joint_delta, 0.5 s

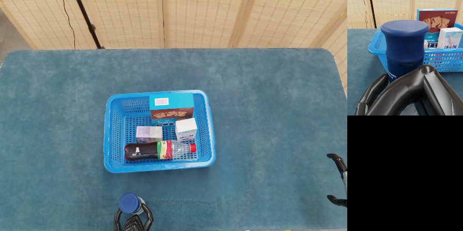R joints 3 -59 4 -98 -88 83 -12, 319 -436 187, 38 44 -82, 89 9 46, 102, tips -42 69 132, -47 155 128, -45 78 79, -57 79 65, -69 78 49. L joints -10 -107 7 -71 134 76 120, 238 99 119, 96 5 -28, 5 -100 -1, 46, tips 16 88 122, 34 129 137, 36 77 86, 48 79 70, 62 79 57. Camera 214 -17 842, 39 1 -92, 2 -100 0

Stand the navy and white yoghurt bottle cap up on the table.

L506462502566507525484454t500500500i500500500
